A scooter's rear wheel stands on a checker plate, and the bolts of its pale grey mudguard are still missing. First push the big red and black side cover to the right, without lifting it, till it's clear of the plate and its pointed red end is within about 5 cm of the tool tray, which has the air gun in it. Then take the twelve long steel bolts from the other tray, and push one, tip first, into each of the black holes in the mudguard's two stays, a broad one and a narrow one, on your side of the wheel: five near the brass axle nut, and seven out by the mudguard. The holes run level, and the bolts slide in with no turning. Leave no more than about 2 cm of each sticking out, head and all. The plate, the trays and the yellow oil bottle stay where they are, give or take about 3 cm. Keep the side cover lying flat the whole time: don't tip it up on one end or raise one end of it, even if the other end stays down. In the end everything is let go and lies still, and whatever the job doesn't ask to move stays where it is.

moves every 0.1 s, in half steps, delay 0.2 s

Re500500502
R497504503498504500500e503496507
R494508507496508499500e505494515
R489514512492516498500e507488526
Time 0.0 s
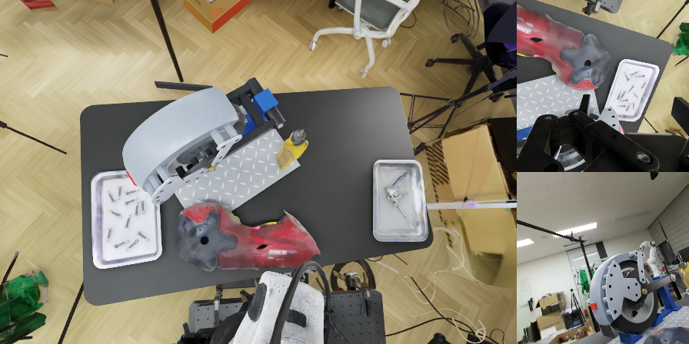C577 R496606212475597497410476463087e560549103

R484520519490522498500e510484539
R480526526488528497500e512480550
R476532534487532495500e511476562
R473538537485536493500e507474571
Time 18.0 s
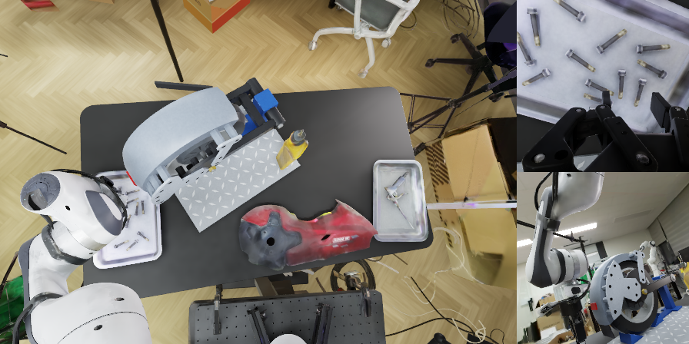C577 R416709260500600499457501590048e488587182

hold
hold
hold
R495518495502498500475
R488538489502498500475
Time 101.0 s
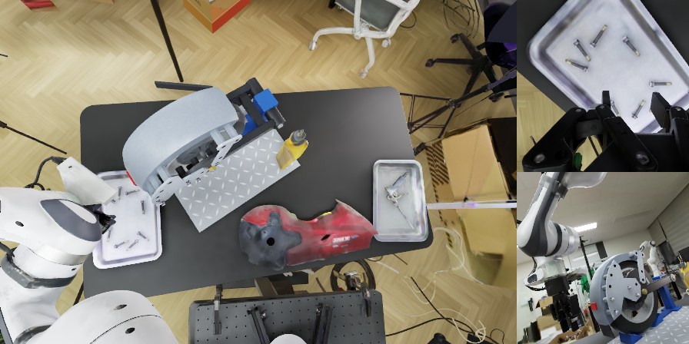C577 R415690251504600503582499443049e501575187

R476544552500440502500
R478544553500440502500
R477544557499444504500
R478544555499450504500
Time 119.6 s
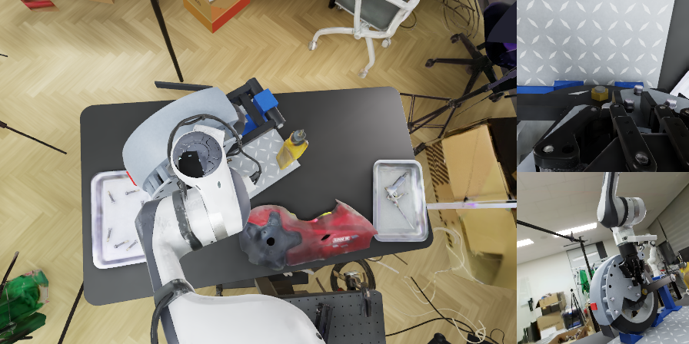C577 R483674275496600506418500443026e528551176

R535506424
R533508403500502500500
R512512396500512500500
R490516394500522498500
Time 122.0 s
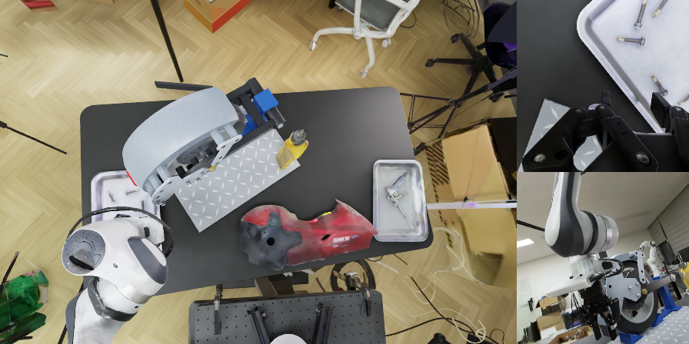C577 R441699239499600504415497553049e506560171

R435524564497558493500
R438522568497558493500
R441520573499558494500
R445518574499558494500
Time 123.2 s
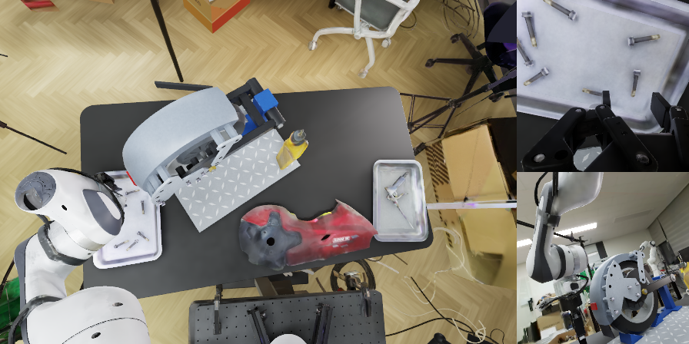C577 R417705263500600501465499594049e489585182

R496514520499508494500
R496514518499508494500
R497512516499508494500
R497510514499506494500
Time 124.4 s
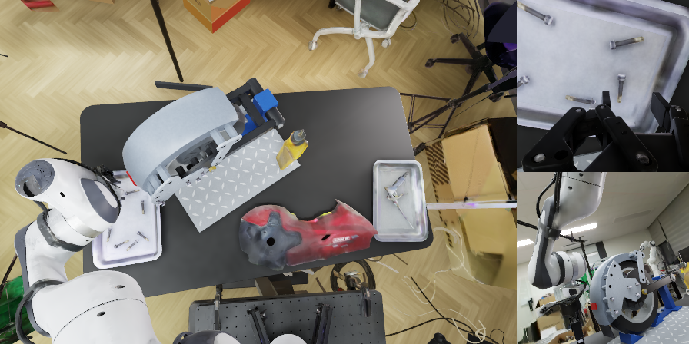C577 R415709268501600501468500595049e487593185

hold
hold
hold
hold
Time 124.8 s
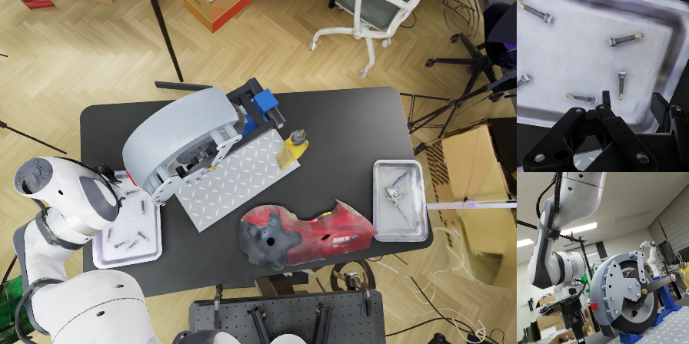C577 R415709268502600500470501595049e487594185

hold
hold
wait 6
R495518497500500500482
R489538495500500500482
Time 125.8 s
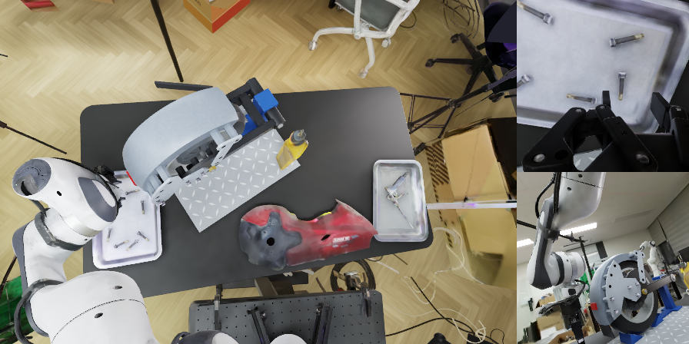C577 R415709268503600500470501595049e486594185

R485556495500500500485
R480564496502500500494
R478558497
R477550501
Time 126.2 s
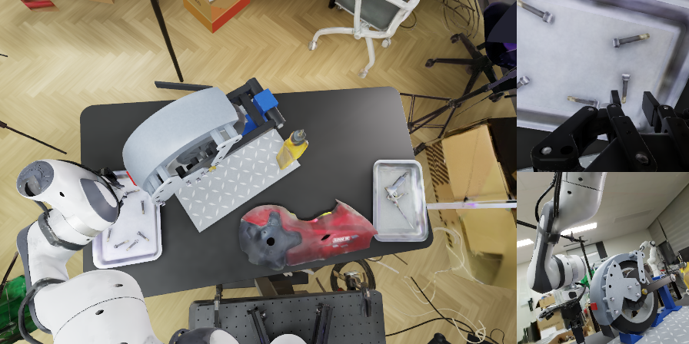C577 R415713267504600500470502595031e486597185

R478540506
R480532506503500507500
R482526506503500507500
R482518506501502506500
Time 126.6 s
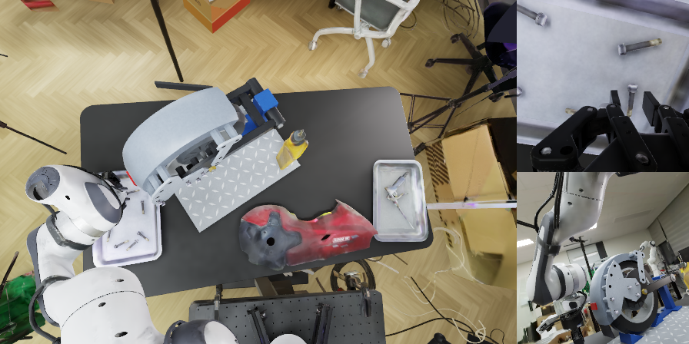C577 R415720266506600500469502595031e484602186

R483518504501502506500
R485520505501502506500
R487518505501502506500
R487516505501502506500
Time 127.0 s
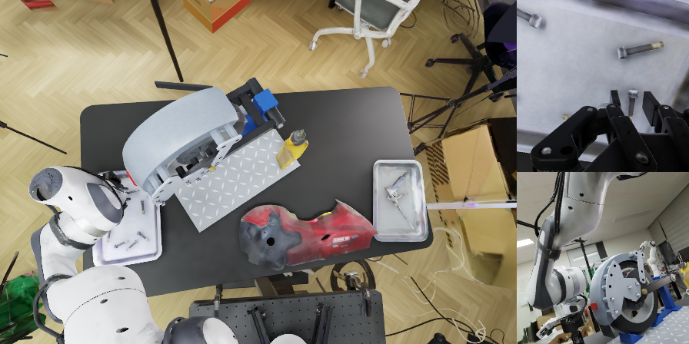C577 R414723266506600500469501595031e484604186

R486514507501502506500
R486512507501502506500
R486508507501502506500
R487508505501502506500
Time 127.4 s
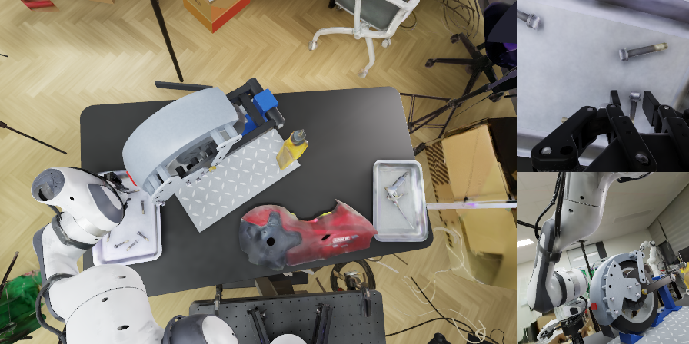C577 R414725266506600500469502595031e484605186

R487506505501502506500
R487504505501502506500
R489504504501500506500
R493504503
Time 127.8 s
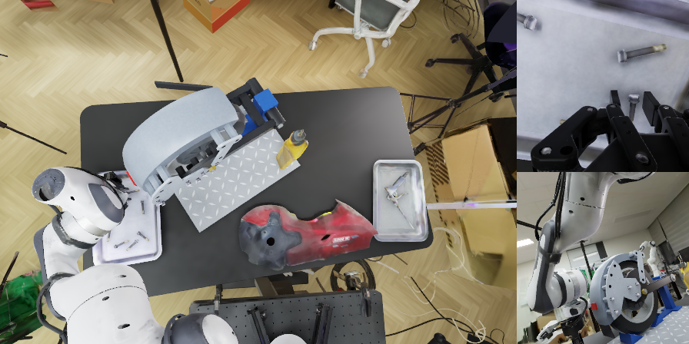C577 R414725267505600500469501595031e484606187

R496502501
hold
hold
hold
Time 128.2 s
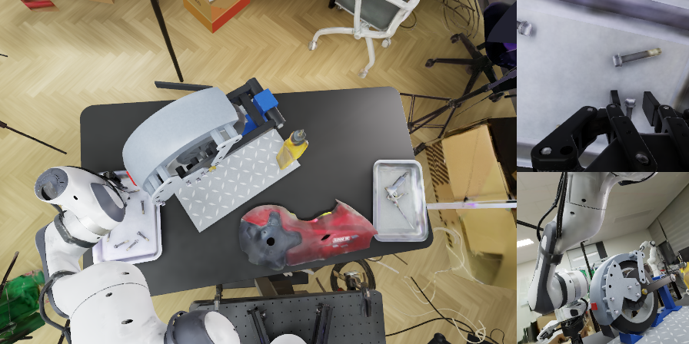C577 R413726267503600501470500595031e484606187

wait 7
R502500500500500500468
R502500500500500500468
R502500500500500500471
R502500500500500500480
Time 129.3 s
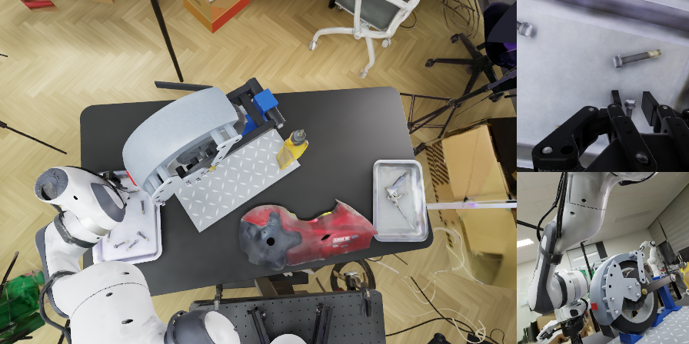C577 R412726267503600501470500595025e484607187

R502500500500500500487
R502500500500500500487
R502500500500500500487
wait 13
R501472496
R501442494
R512420480
R524406466
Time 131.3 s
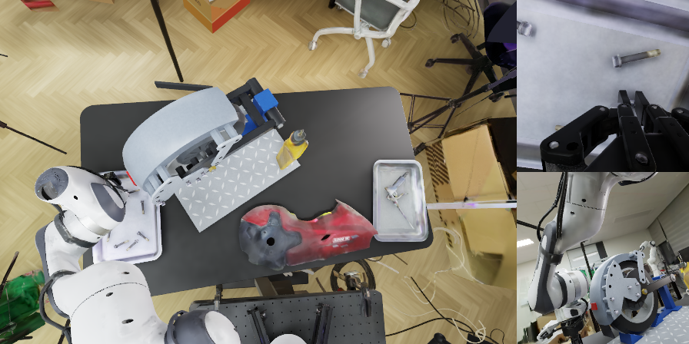C577 R412725267502600501469500595013e484605187

R543416442499496496490
R559430425497492495490
R572450413497480493490
R581460409497470493490
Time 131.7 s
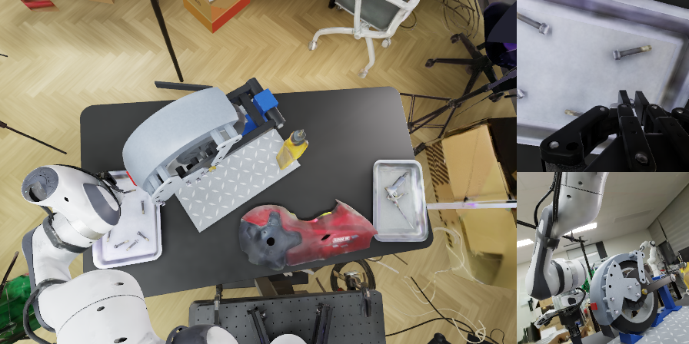C577 R413715265501600501469499595012e486596185

R589464413497460493490
R592462416498452491490
R593458422498448491490
R590454423497446493490
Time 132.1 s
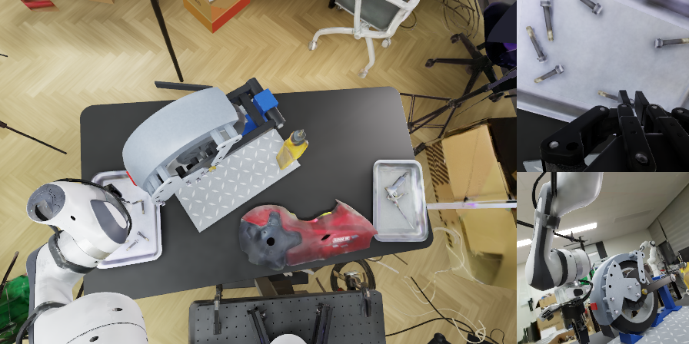C577 R422711255503600500455502589012e489583179

R589452429497446493490
R590450434497446493490
R592448444497446493490
R595448451499446494490
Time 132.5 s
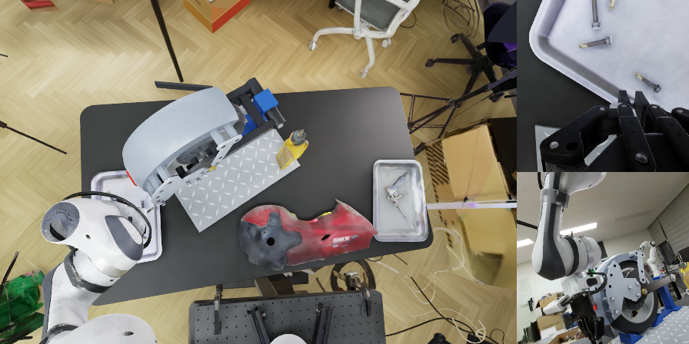C577 R434707246507600499433505574012e495572175

R596446462499446496490
R597446470499446496490
R597444478499446496490
R595444486501446494490
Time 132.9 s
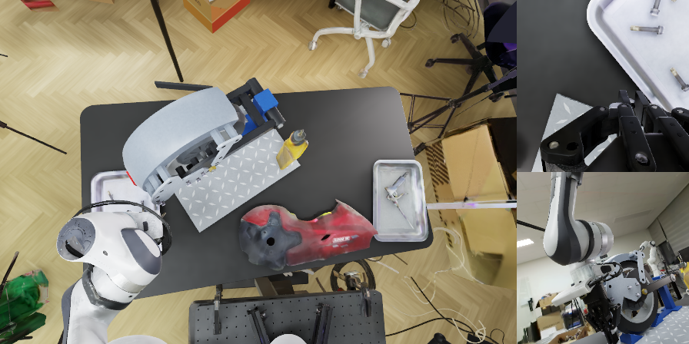C577 R447702241511599500416509554012e502562171

R592444493501446494490
R590444499501446494490
R590444507503446495490
R591444516503446495490
